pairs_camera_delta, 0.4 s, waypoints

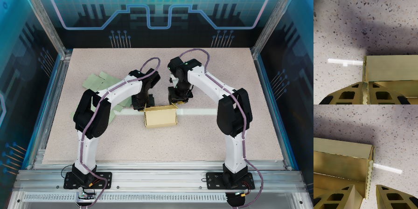R 90 -8 985, -17 54 83, 96 -8 25, 22. L -61 23 1015, 2 49 87, 99 -10 3, 6. Camera 946, 0 -50 -86

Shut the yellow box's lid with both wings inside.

R: position x=+1 y=-1 z=+0 rotation rx=+0.0 ry=+2.2 rz=+0.3 grip=-1 | L: position x=+4 y=-7 z=-7 rotation rx=+1.4 ry=+0.3 rz=-1.4 grip=-6
